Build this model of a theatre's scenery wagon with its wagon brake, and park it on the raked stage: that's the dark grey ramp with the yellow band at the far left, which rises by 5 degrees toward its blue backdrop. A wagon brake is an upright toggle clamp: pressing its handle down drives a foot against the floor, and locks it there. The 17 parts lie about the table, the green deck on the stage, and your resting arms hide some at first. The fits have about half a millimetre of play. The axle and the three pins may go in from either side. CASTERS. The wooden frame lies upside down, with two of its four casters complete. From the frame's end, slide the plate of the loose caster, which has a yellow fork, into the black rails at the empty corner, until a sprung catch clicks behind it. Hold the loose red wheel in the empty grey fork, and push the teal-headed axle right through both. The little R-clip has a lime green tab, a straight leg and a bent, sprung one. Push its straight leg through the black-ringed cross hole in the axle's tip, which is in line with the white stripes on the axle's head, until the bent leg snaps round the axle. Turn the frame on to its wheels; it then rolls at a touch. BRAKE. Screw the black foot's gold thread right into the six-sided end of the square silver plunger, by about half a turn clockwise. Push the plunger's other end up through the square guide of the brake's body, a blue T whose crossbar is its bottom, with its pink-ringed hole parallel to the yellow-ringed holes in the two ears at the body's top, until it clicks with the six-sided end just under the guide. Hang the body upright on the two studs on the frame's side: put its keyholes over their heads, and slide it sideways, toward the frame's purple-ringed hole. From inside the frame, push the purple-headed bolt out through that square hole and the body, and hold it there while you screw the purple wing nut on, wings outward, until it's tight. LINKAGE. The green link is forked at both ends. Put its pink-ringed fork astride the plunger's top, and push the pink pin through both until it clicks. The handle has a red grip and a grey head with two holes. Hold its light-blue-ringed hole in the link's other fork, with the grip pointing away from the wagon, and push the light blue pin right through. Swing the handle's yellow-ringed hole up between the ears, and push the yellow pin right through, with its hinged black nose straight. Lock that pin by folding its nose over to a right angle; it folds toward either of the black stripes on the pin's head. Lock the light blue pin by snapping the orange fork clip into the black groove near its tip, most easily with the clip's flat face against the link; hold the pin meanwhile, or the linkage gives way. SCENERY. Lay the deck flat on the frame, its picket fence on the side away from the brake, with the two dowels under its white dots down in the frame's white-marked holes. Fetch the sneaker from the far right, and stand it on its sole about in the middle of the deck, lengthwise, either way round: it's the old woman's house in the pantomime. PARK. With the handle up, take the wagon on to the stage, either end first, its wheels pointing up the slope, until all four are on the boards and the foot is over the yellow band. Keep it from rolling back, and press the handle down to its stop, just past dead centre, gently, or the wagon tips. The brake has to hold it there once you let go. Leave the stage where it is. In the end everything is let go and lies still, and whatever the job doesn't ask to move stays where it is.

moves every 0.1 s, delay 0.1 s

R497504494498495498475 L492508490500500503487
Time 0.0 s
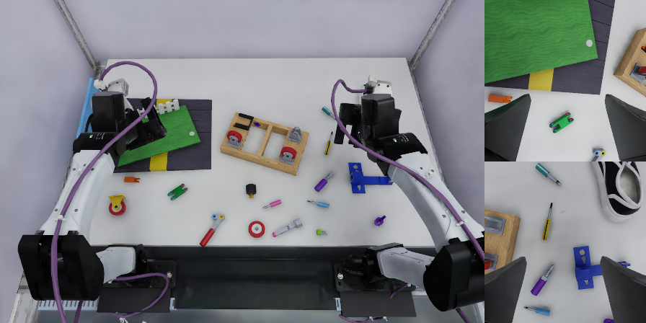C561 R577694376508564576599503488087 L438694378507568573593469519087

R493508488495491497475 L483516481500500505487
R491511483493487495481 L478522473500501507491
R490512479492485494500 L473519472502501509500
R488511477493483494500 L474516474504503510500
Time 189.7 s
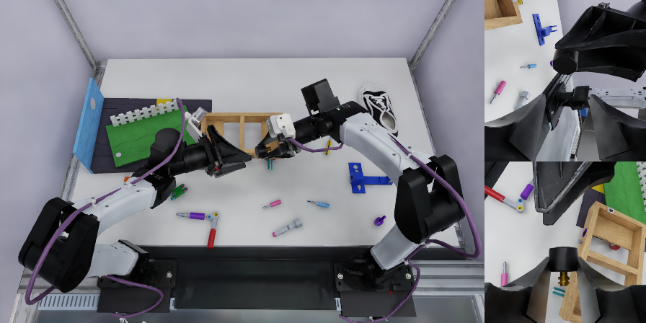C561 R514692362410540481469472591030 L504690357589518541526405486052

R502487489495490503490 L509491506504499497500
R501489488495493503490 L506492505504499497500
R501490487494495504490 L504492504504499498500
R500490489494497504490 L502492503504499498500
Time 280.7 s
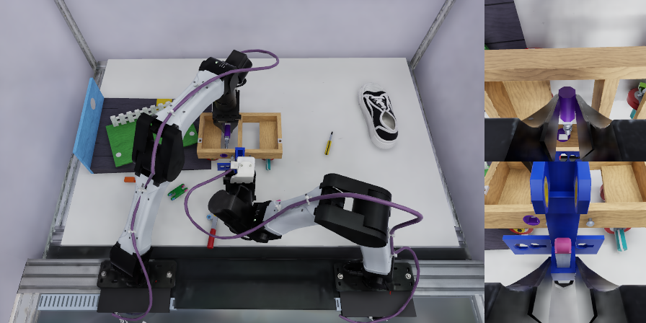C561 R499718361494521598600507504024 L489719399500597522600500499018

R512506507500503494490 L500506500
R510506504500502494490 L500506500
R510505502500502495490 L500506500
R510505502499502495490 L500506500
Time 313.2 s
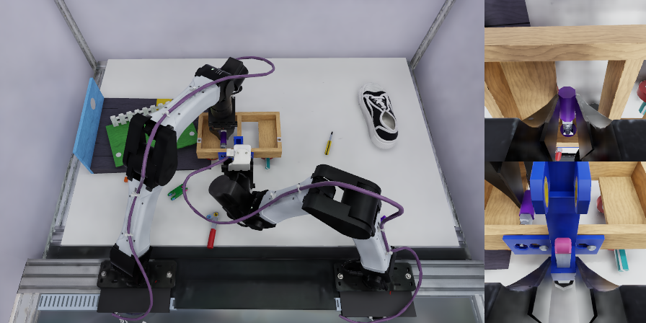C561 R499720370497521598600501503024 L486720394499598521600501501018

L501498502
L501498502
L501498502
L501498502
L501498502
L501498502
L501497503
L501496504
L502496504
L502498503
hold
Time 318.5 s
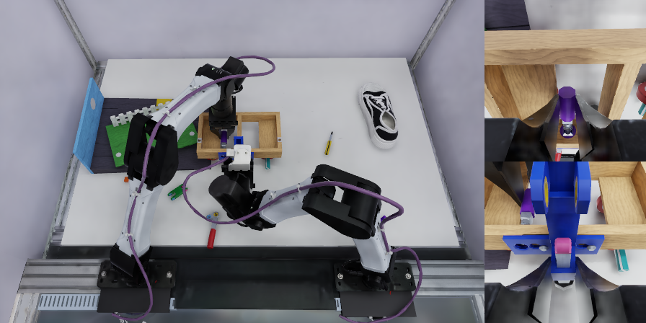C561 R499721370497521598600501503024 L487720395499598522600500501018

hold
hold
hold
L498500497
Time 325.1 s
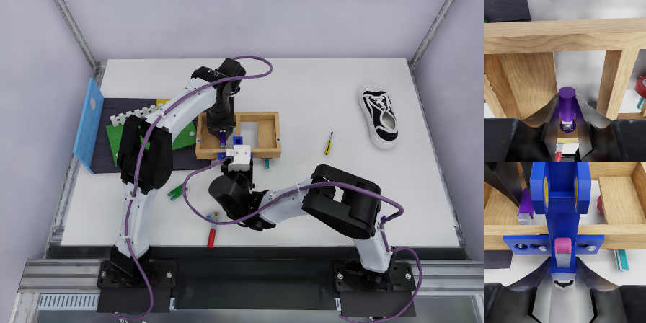C561 R499720370496521598600502504024 L486719393501597524600499501018

L501503480496500502490
L502504479496500502490
L501504478495500502490
L501504478494500502490
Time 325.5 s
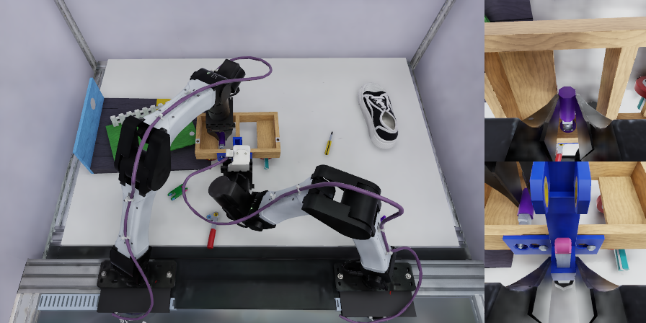C561 R499720370496521598600502504024 L485718392501597526600499502018

L501505478493500502490
L502505479493500502490
L502505478493500502490
L502505478493500502490
L502505479493500502490
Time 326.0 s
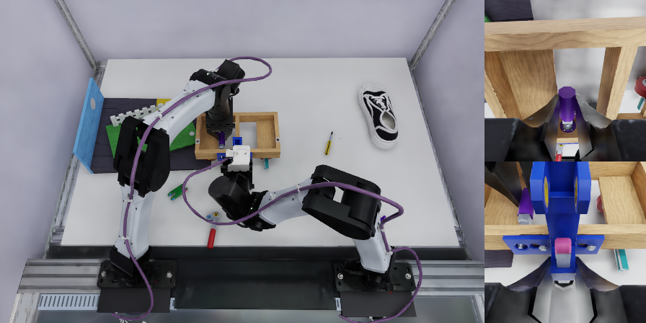C561 R498720370496521598600502504024 L485718392501597526600499502018

L502504480494500502490
L501502492
hold
hold
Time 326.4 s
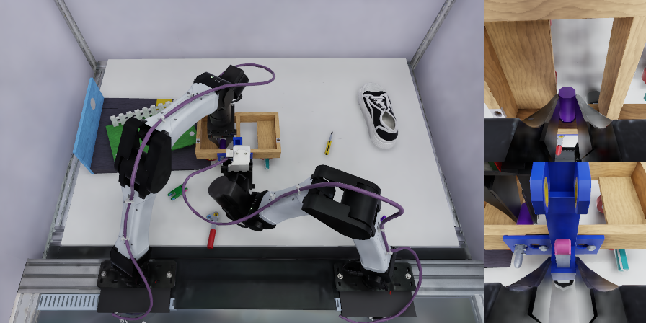C561 R499720370496521598600501503024 L486719387499598521600501501018

hold
R500501500
R501501499
R500501499500500499519
R500501499500500499519
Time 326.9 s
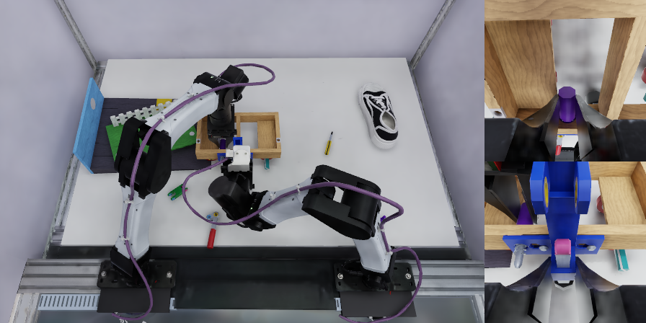C561 R499721370497521598600501503025 L486719387499598521600501502018

R500501498500500499517
R500501497
R500495485
R500490473
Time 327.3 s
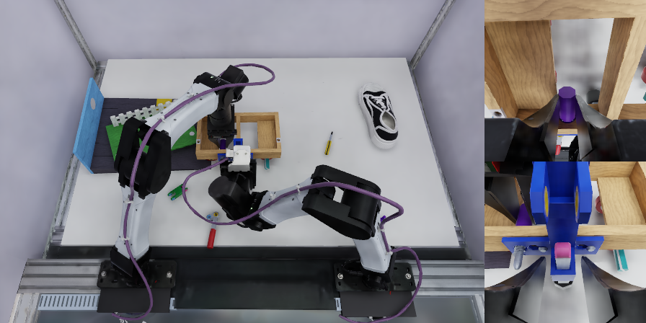C561 R499720370497521598600501502042 L486719387499598520600501502018

R512488465495498499510
R521485460491495499510
R523487470491496499507
R531497477487495497500
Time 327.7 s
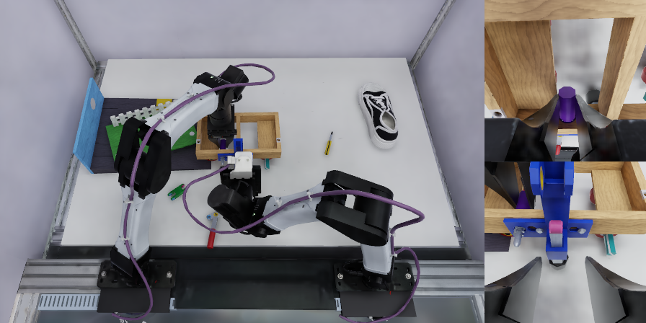C561 R503717362497524597600499504051 L486719387499598520600500502018

R535510479483492495500
R537517479482491493500
R540514480480491494505
R539511482479491495505
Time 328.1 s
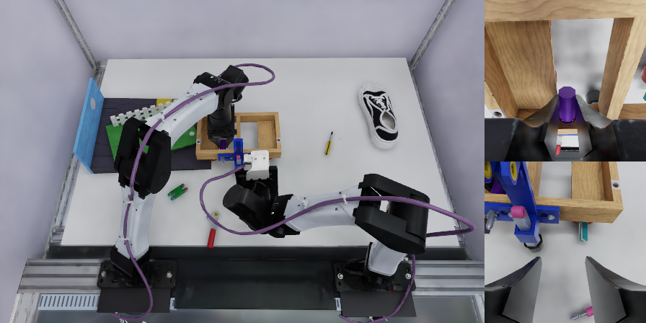C561 R513716357494535594600496508052 L486719387499598520600500502018

R537514482480491494500
R540515479479490494500
R540517477478488493500
R537517477479488492500
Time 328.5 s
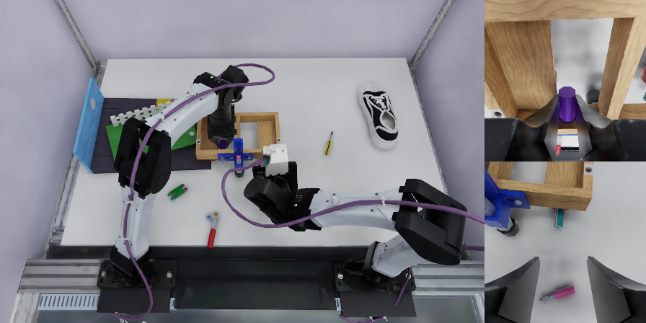C561 R524716355491549587599495513056 L486719387499598520600500502018

R539516477479488492500
R539516476478487492500
R537518476479487492500
R539517475478487492500
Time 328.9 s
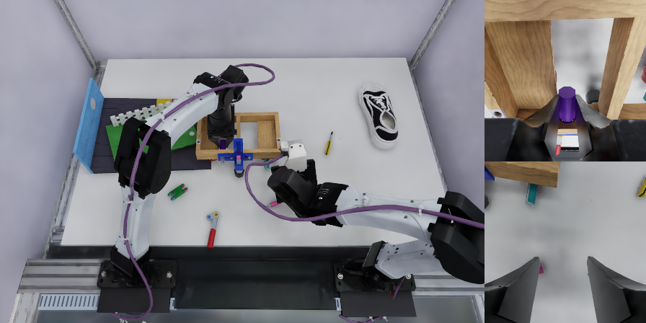C561 R537717352490563577598492519056 L486719387499598520600500502018

R538517473477486492500
R535517473478486493500
R537517472478485493500
R538516470477484493500
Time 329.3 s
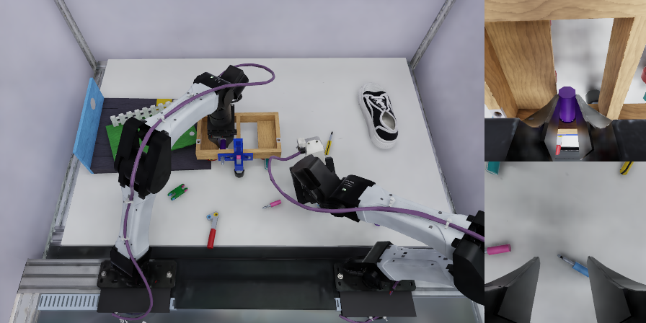C561 R551718349490576564596490526056 L486719387499598520600500502018

R534516472478485494500
R535515471477485494500
R534514471477484495500
R530511473479484497500
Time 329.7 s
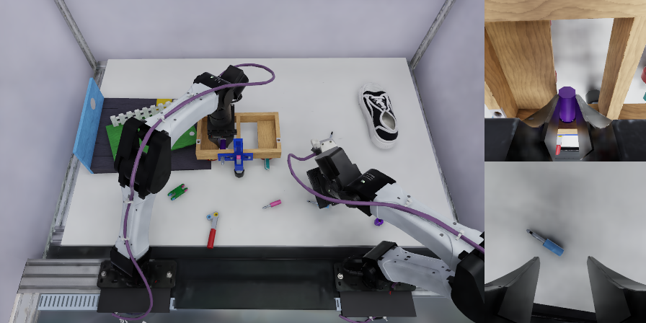C561 R563720345493586551594489533056 L486719387499598520600500502018

R530507475480484498500
R530504476480483499500
R526502479482484500500
R527501481482484500500
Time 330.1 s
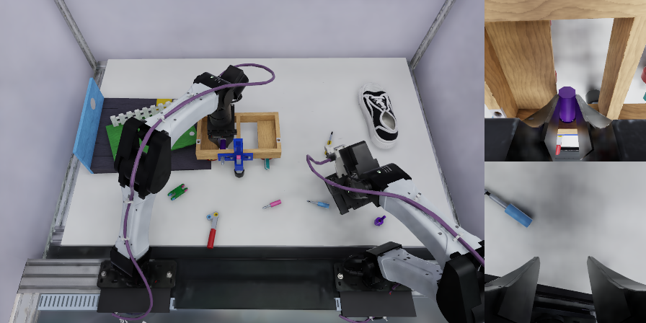C561 R576723340496594533591490540056 L486719387499598520600500502018

R525501482482484500500
R524501484483485501500
R514499488488487502500
R509498490490487503500
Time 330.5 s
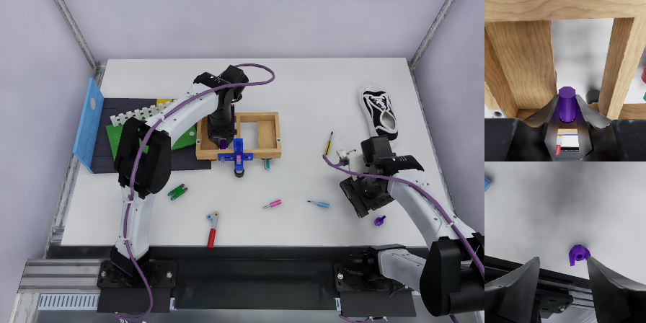C561 R589724335500599515588493548056 L486719387499598520600500502018

R507498492492488503500
R508498493492491503500
R507499494492492503500
R505498495494493503500
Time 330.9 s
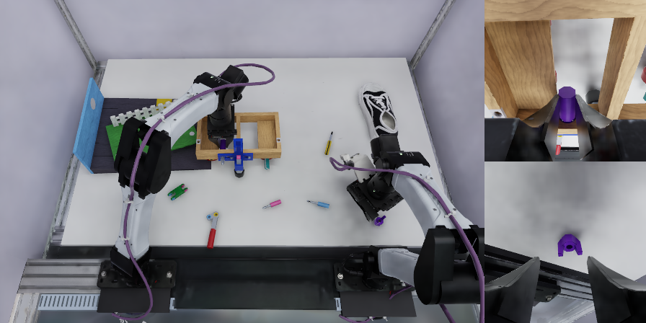C561 R592725334501600508584495553056 L486719387499598520600500502018

R503498496495494503500
R503498496495495503500
R503498496495495503500
R503498496495495503500
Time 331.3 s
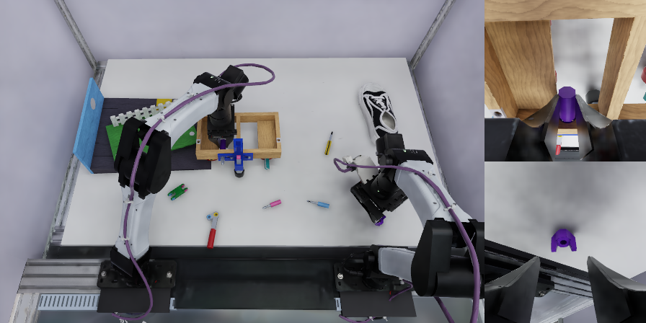C561 R595725333501600504583497556056 L486719387499598520600500502018

R501497497496496504500
R498497498497496504500
R496497499498497504500
R495497499499497504500
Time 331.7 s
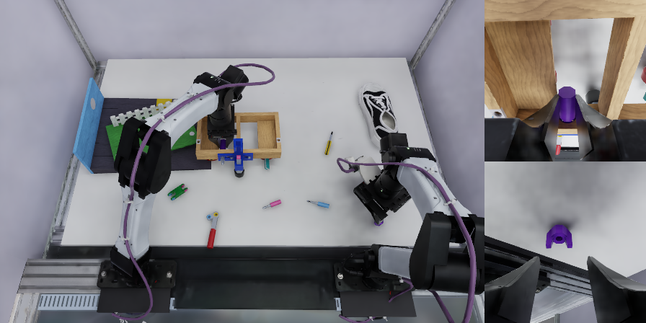C561 R597725333501600501582498558056 L486719387499598520600500502018

R495497498499498504500
R494497498499498504500
R495497499499499503500
R495498500
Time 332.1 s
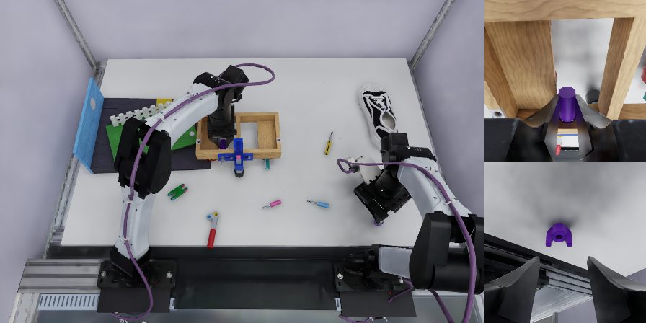C561 R597725332501600500581499559056 L486719387499598520600500502018

R496499500
R497501500
R498501500
hold
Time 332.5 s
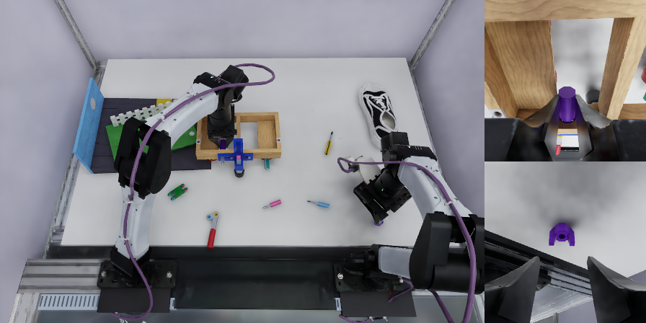C561 R596724332499600500581501559056 L486719387499598520600500502018

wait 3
R500509499500501500500
R500515498500503499500
R500520498500504499500
R500523495499504499500
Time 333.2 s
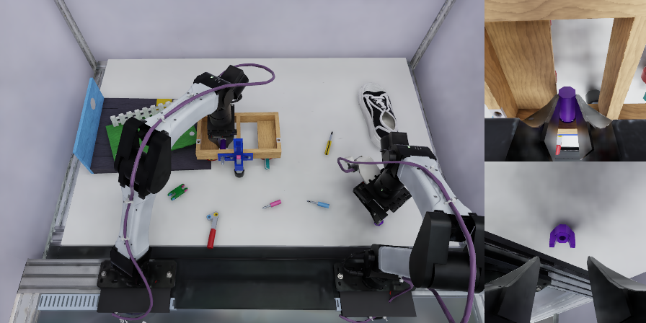C561 R596726332498600500581501559056 L486719387499598520600500502018

R501519495499505499500
R501516497500504499500
R501515498500503499500
R500516497
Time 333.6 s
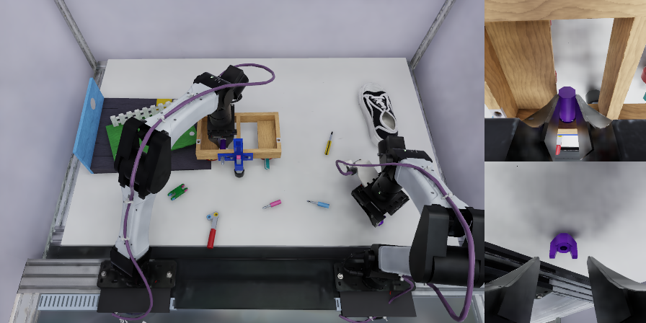C561 R596729332498600499582502558056 L486719387499598520600500502018

R500517495
R501516495
R501513495
R501510496
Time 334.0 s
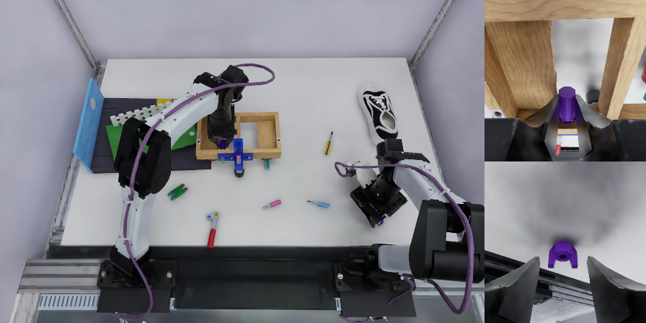C561 R596732332498600499582502557056 L486719387499598520600500502018

R500508495
R500507494
R500507493
R500507493499503499500
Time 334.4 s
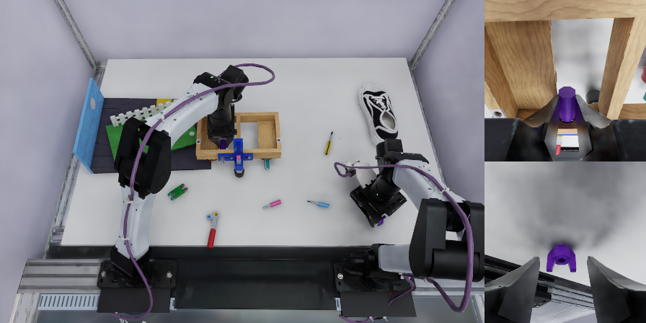C561 R596733333499600500582501557056 L486719387499598520600500502018

R501505494
R501503497
hold
hold
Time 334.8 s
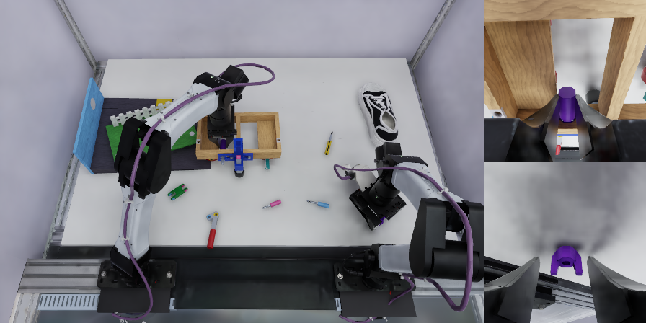C561 R596735331498600499583502555056 L486719387499598520600500502018

hold
hold
R501499500500499500464
R501499500500499500464
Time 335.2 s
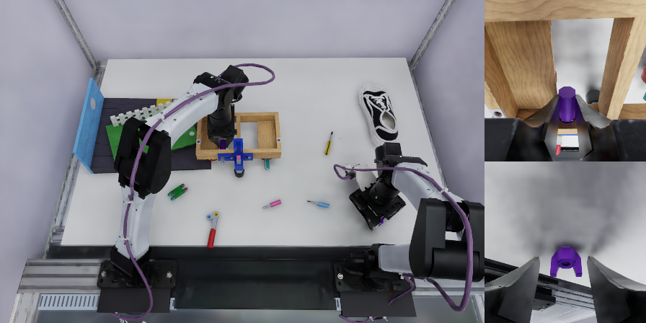C561 R596735331498600499583502555052 L486719387499598520600500502018

R500499500500499500473
R500499500500499500489
R500499500500499500489
R500499500500500500489
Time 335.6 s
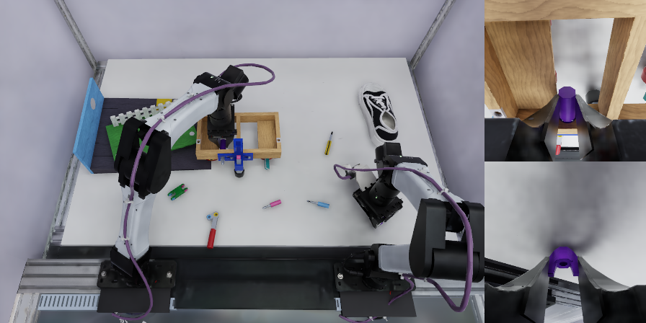C561 R596735331498600499583502555032 L486719387499598520600500502018

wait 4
R498485502502498499490
R496470502503497498490
R486467505506491494490
R476469509510486490490
R469478507511483488490
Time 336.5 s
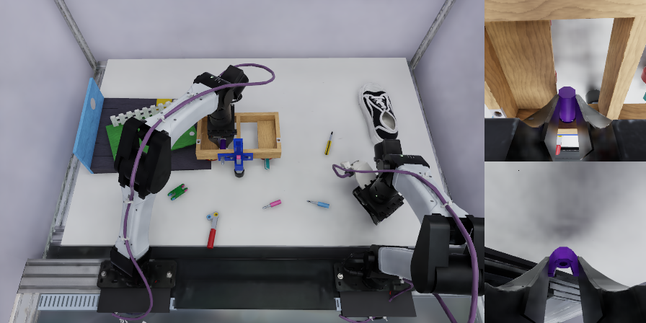C561 R594729332501600505579496561032 L486719387499598520600500502018

R470484505511485487490
R473486506512488486490
R475488507513489485490
R474488509515489484490
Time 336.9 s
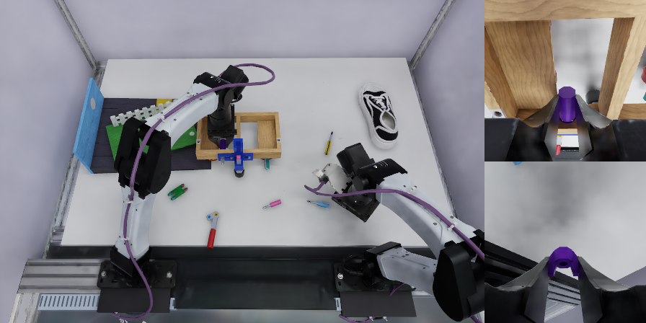C561 R582724334509598518561480577032 L486719387499598520600500502018

R474487512518489485490
R472486515520490485490
R469486519521490486490
R465484522524490488490
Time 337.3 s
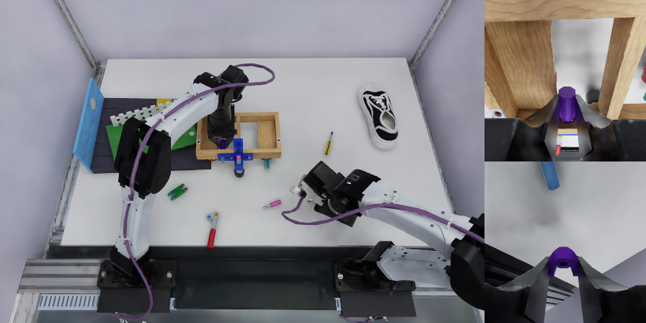C561 R572722334519592535538461584032 L486719387499598520600500502018

R461482524526489490490
R458481525527489491490
R457481525528489492490
R454482525528489492490
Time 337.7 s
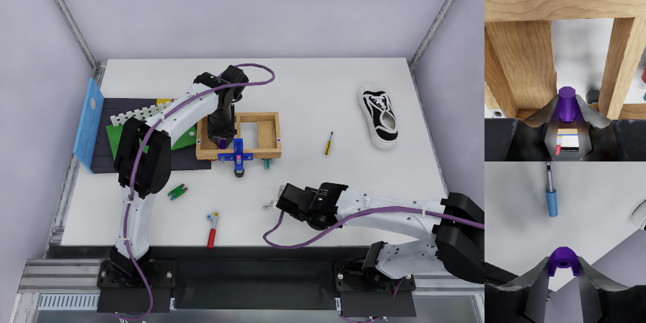C561 R562720337522583552520444581032 L486719387499598520600500502018

R452482524529489493490
R449481524530489495490
R447481524531489496490
R459482520525493499490
